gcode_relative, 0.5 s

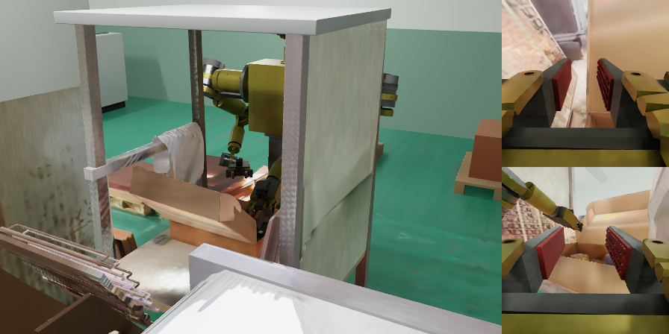R 273 -86 140, 85 48 21, 49 -87 -1, 43. L 647 177 154, 94 16 -29, 11 -97 -20, 27. Camera 1910 835 863, -83 -44 -34, -47 88 0

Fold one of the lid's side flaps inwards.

T1 G91 G1 X0.0 Y0.0 Z0.0 A0.0 B0.0 C0.0 S45.0
T2 G91 G1 X36.0 Y-2.4 Z32.7 A4.2 B23.8 C11.7 S28.5
